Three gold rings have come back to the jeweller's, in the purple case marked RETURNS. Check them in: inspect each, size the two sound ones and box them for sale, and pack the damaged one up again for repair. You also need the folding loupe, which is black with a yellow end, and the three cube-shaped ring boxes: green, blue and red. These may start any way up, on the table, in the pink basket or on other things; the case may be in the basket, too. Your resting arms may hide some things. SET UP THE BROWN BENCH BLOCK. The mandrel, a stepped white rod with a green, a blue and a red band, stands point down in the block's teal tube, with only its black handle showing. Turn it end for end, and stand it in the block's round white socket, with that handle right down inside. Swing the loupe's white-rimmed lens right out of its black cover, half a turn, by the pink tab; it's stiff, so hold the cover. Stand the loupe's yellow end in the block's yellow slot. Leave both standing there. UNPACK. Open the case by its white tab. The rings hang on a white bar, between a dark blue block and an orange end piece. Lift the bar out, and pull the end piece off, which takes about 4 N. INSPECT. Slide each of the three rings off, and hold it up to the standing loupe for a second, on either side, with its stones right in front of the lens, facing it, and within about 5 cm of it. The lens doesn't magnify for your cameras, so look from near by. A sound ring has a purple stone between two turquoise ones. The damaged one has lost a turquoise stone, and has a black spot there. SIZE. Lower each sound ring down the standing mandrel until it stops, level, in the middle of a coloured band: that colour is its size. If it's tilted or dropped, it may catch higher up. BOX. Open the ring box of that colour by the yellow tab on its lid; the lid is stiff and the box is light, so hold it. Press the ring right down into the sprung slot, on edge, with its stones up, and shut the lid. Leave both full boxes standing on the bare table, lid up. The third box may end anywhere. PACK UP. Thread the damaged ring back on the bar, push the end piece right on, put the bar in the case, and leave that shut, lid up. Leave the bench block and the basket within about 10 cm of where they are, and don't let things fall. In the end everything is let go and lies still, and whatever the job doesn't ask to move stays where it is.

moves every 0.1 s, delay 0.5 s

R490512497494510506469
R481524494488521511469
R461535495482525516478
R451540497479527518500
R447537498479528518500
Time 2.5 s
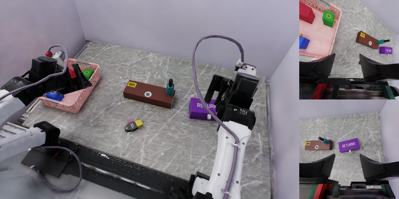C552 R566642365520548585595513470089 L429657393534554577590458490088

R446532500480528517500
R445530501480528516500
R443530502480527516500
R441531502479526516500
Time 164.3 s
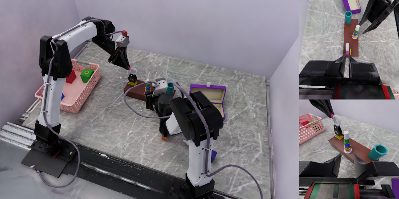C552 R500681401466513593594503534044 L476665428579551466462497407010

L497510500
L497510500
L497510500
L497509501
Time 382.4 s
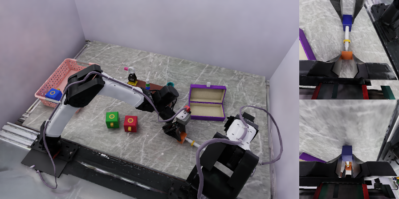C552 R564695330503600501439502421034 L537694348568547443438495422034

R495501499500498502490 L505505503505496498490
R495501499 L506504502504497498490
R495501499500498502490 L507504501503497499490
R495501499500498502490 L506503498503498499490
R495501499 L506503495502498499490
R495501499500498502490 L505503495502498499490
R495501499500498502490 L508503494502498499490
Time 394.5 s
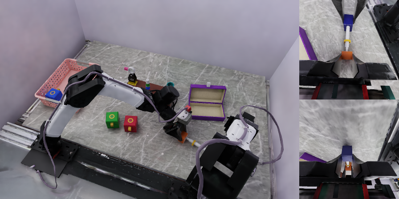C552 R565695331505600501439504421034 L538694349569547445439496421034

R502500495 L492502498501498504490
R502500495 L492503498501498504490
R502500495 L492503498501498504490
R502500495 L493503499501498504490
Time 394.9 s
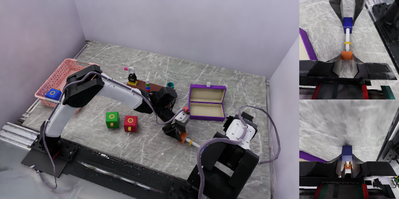C552 R563695331501600503440502420034 L537694348570546445439500421034

R503500497 L495502501501498504490
R504500498 L495502502500498503490
R504500498 L496502502500499503490
R504500498 L497502501
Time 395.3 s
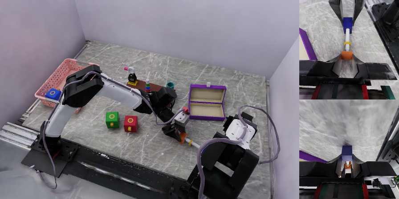C552 R562695331500600502441502419034 L537694348570546445439500421034

R504500498 L498502501
R504500499 L499502501
R503500499 L499502501
R503500499
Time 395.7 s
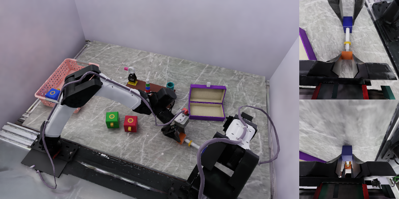C552 R562695331499600502441501419034 L536694348570548447440500420034

R503500499
R503500500
R503500501
R502500501
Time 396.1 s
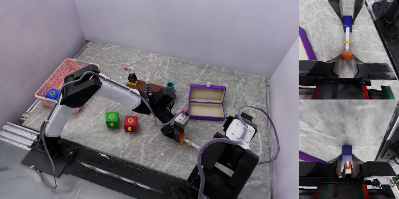C552 R562695331499600501441501419034 L535694348570548447440500420034

R502500501
R502500501
R502500501
R502500501
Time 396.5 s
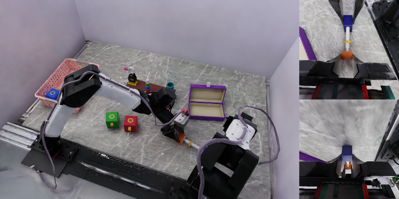C552 R562695330500600501441500419034 L535694348570548447440500420034

hold
hold
hold
L501501499
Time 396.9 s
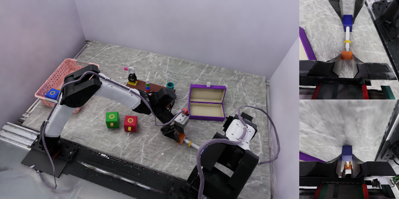C552 R562695330500600501441501419034 L535694348570549447440499420034

L503502498
L504502497
L505502497
L506502498
L507502497
L508501496
L508501496
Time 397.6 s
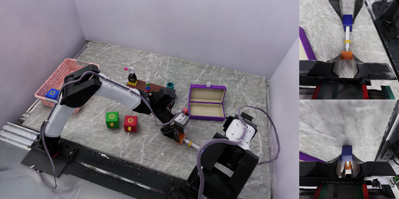C552 R562695330500600501441501419034 L535694348569549447440499420034

L508501496
L508501496
L508501496
L508501496
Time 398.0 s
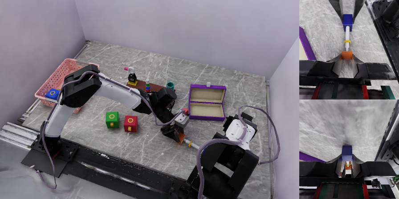C552 R562695330500600501441501419034 L535694348569549447440498420034

L507501497
L506501497
L506501497
L505501497
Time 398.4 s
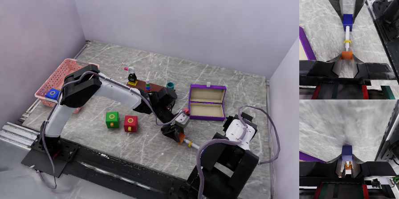C552 R562695330500600501441501419034 L535694347569550447440498420034

L505501498
L505501498
L507501496
L509501495
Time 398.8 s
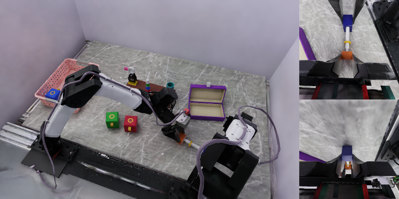C552 R562695330500600501441501419034 L536694347569550447440498420034

L511501493
L512501492
L512501492
L513501491
L512501490
R498500501 L510501491
R497500501 L509501492
R497500501 L509501492
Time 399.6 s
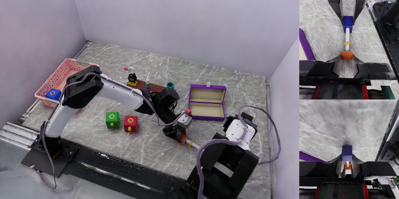C552 R563695330501600501441502419034 L537694347569550447440498420034

R496500501 L508501492
R496500501 L508501492
R496500501 L508501492
R496500501 L508501492
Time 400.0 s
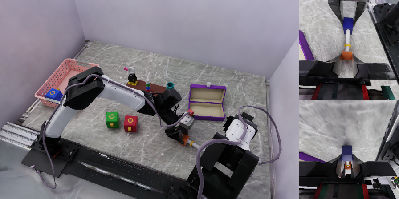C552 R563695330502600500441502420034 L539694346569550447440498420034

R496500501 L508501492
R496500501 L508501492501501497490
R496500501 L508501492501501497523
R497500501 L508501492501501497523
R497500501 L508501492501501497522
R497500501 L508494497501500496500
R498500500 L507487506500499495500
L506487506500499495500
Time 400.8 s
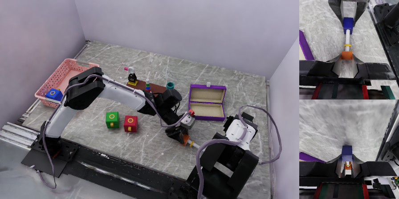C552 R563695330503600500441502420034 L540694346569550447441497420034

L506488506500499495500
L494483511500500498500
L481479519500500501500
L478479519
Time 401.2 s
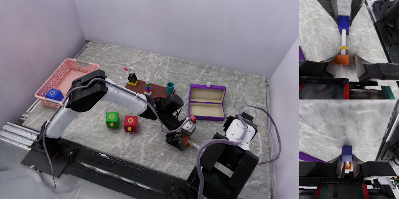C552 R563695330502600500441502419034 L540698342567552446439496421055

R499488494497500500490 L473471520
R498475489494500500490 L472466515499502500500
R501463495495498500490 L475475506499503500500
R506453504498496499490 L480483503
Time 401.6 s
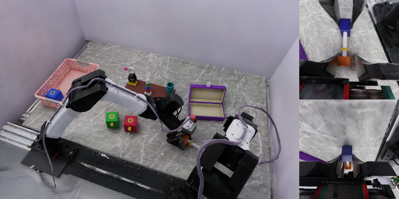C552 R563695330501600501441502419034 L541697343568550447440498420055

R511456516499493498490 L485492501
R514462523499489498490 L485498497499503503500
R514471525498488499490 L486499496499503503500
R515475527497488499490 L486499496499503503500
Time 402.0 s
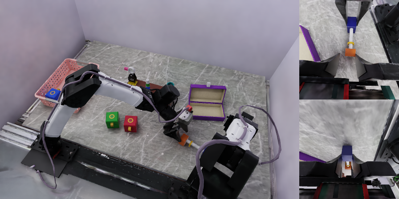C552 R562693329499600499440499420034 L537691349570550449442498419055

R516473529498488498490 L488497497499503502500
R517471531499487498490 L492494498
R519474534499486497490 L497494500
R519478535499486497490 L499497500
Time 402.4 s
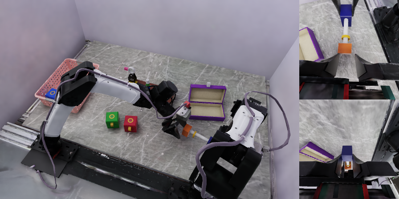C552 R565680336500600500445500416034 L536688351571550449442499418055

R518482536499486498490
R513487524499489498490 L500503500
R513492525499489497490 L501503500
R512495527499488497490 L501502500
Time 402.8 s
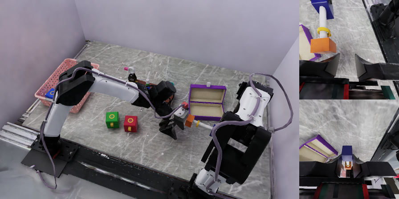C552 R570674347500600499454500411034 L533688350568551447440497420055

R515497537500486497490 L501502500
R514498531501488496490 L501502500
R513502530501489496490 L501502500
R512504530501489496490 L501502500
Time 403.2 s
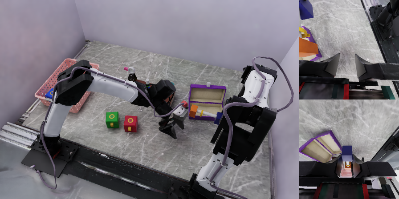C552 R575670358500600500464500407034 L533687350568550447440498420055

R515506539501488496490 L501502500
R513506531501490496490 L501502500
R511508526501491496490 L501502500
R509506519501492496490
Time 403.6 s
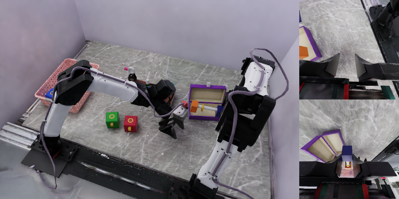C552 R578672368500600499475499403034 L533687350568550447440498420055

R510504521502493496490 L501502500
R510504521502494496490 L501502500
R508503516501495496490 L501502500
R507502511502496496490 L501502500
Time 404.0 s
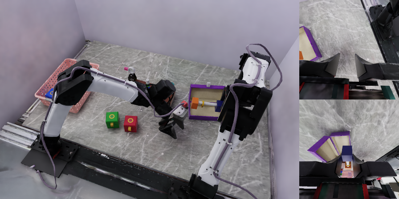C552 R581677379500600499483499401034 L533687350568550447440498420055

R506501508502497496490
R506501506502498495490
R505503505502499496490
R504506503501499496490
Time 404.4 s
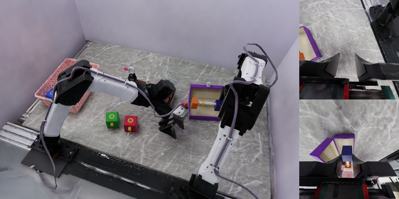C552 R582681383499600499488499401034 L533687350568550447440498420055

R504508501500499497490
R504507501500499497490
R504503502500499496490
R504502502500499496490
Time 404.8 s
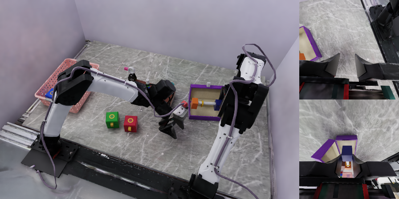C552 R583682385500600500490500401034 L533687350568550447440498420055

R503500501500499497490
R503500500500499497490
R504500500500499497490
R504500500500499497490
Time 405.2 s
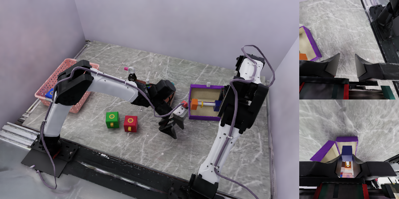C552 R583684385500600500490500401034 L533687350568550447440497420055

R503500500500499497490
R503499500
hold
R501498500
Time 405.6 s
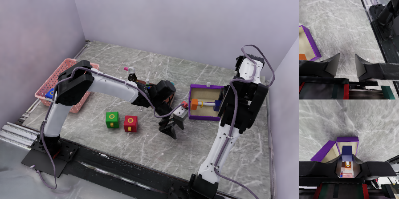C552 R583685386500600500490500400034 L533687350568551447440497420055

R501498500
R500498500
R500498500
R500498500
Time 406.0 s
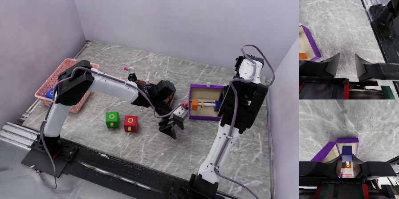C552 R583685386502600500490500400034 L533687350568551447440497420055

R500498500
R500498500
R500498500
R500498500
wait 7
R500503502502500500490
R501507503504500501490
R501511502503500501490
R502510503503500501490
R502507505503500500490
R502505505503500500490
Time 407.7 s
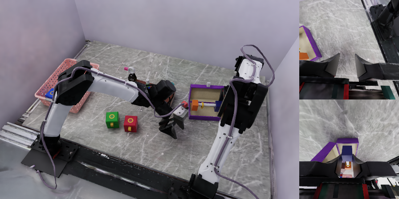C552 R584686386503600500491500400034 L533687350568550447440497420055

R501506503
R500507502
R500508501
R500508502501500501490
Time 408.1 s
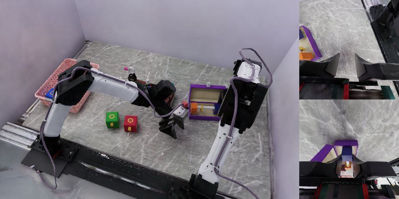C552 R583690385502600499492499400034 L533687350568550447440498420055

R501506502
R501503503
R500503502
R500503502
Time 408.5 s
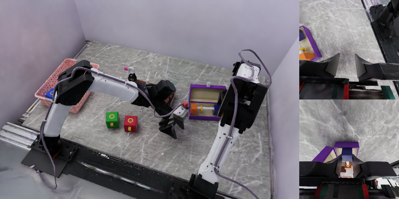C552 R583692385503600500492500400034 L533687350568550447440497420055

R500503501
R500502501
R499502501
R499502500
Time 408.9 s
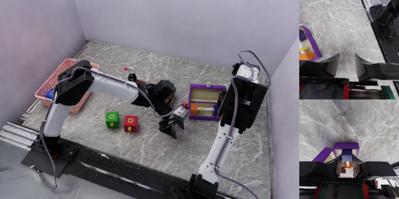C552 R583693385503600500492500400034 L533687350568550447440497420055

R499502500
R499502500
hold
hold
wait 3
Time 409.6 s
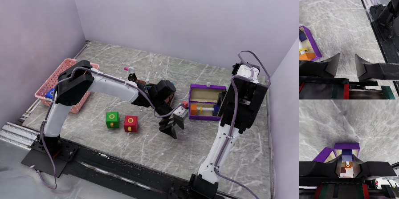C552 R583693385502600500492501400034 L533687350568550447440497420055

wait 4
R501501500500500500516
R500501500500500500516
R501501500500500500515
hold
R501502499
R502502499
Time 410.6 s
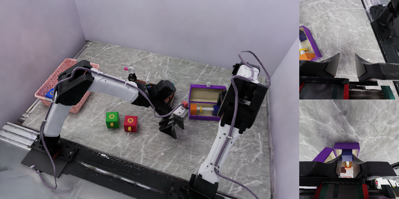C552 R583693385502600501492501400034 L533687350568550447440497420055

R501502499
R498487495497497500500
R495473491495494500500
R493462499499481498500
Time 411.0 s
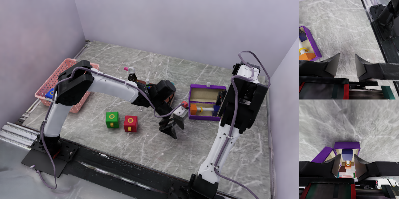C552 R582693385501600501492501400048 L533687350568550447440497420055

R491456507504468496500
R489457511506458494500
R484457515508452493500
R484457518509450492500
R484459519510449491500
R486463521511449490482
R485468523511449489482
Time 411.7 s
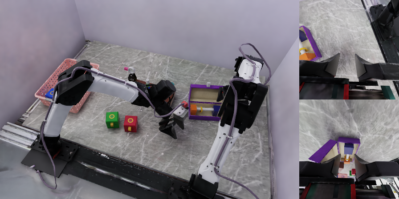C552 R582685387502600504507504400048 L533687350568550447440497420055

R485473525512450488487
R485475528513450487500
R484478530514452487500
R484477531515454488500
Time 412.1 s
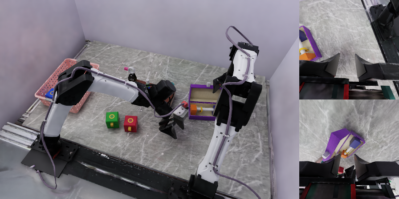C552 R578674393505599514551509415046 L533687350568550447440497420055

R485476529515461489500
R485476526515466491500
R489477520513477494500
R492478514511485496500
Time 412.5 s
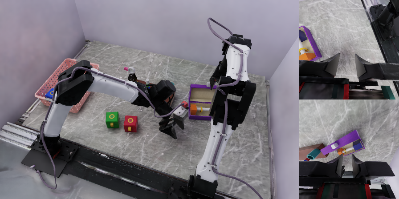C552 R574670397505597522585507448031 L533687350568550447440497420055

R494479510509492498500
R495481507508495499500
R494481507508497500500
R494481507508497500500
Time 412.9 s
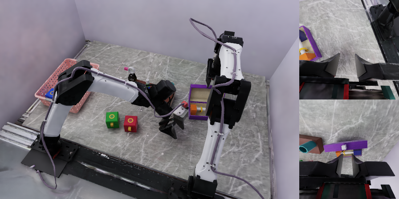C552 R570669403503595530598503482031 L533687350568550447440497420055

R495483506507498500500
R495488505505499500500
R497496503
R498503501
